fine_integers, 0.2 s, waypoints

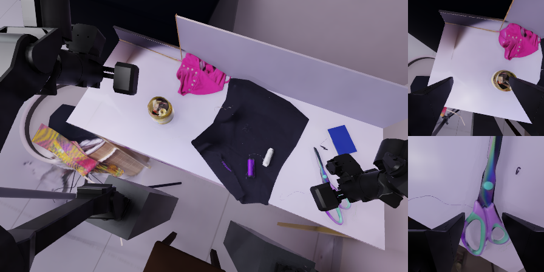R 263 -311 26, -4 2 -100, 60 -80 -4, 51. L 289 336 202, 49 9 -87, 18 -98 0, 86. Camera 99 20 627, 30 11 -95, 37 -93 0
26332,-31063,2616,-29469,-9864,525,5123,28851,33596,20232,-29795,-2663,-7887,8584

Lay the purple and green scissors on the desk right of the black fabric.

26356,-31041,2462,-29600,-9922,665,3755,28870,33587,20224,-29774,-2669,-7900,8568
